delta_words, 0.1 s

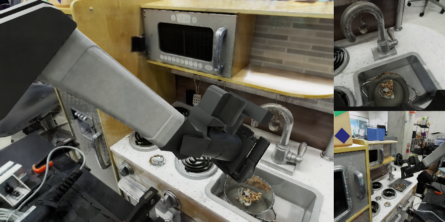R 145 402 366, 69 60 41, 51 0 -86, 51. Camera 515, -3 54 84, 100 6 0

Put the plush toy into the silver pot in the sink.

R left 3 near 2 tipaway 0 close 1
